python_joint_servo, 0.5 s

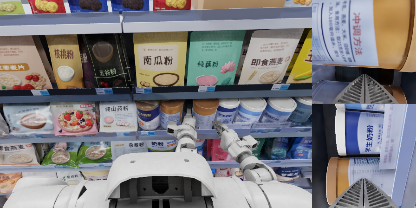R joints -109 -28 15 -123 121 -8 -7, 528 -293 113, 96 21 -17, -16 -3 -99, 0. L joints 55 -5 64 -83 -96 -53 17, 620 -170 117, 96 -20 -17, 17 -4 99, 0. Camera -104 2 795, 76 1 -65, -1 -100 -2
right.servo_j([-1.901, -0.495, 0.254, -2.151, 2.108, -0.138, -0.115])
right.gripper.move(0.000)
left.servo_j([0.954, -0.087, 1.126, -1.456, -1.670, -0.920, 0.303])
left.gripper.move(0.000)

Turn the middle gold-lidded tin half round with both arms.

right.servo_j([-1.896, -0.418, 0.100, -2.252, 1.959, -0.021, -0.167])
left.servo_j([1.083, 0.047, 1.221, -1.691, -1.520, -1.018, 0.410])
